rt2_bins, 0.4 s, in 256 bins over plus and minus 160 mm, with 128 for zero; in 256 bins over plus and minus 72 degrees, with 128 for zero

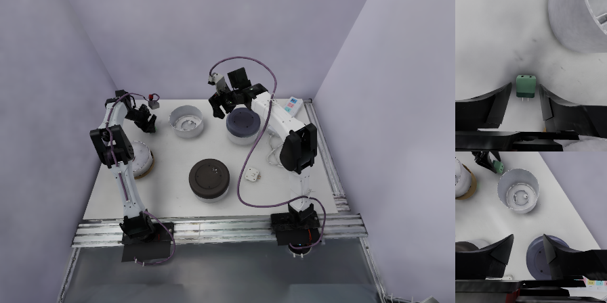R 471 -15 209, 46 63 -62, 81 -58 2, 70. L 539 354 28, 35 -45 -82, -79 -62 1, 65. Camera -135 6 857, 51 -5 -86, -8 -100 2

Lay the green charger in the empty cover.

0 128 128 128 128 128 128 53 128 128 127 128 128 128 180
